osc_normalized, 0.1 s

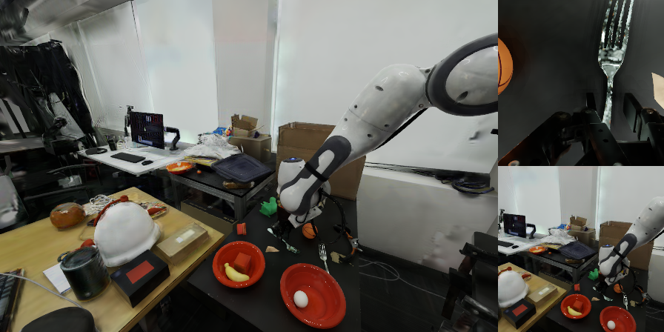R 658 39 23, 0 -1 -100, 11 99 -1, 34. Camera 322 527 563, 70 -61 -36, -66 -76 1

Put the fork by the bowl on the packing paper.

[0.000, 0.000, 0.000, 0.000, 0.000, 0.000, 0.23]
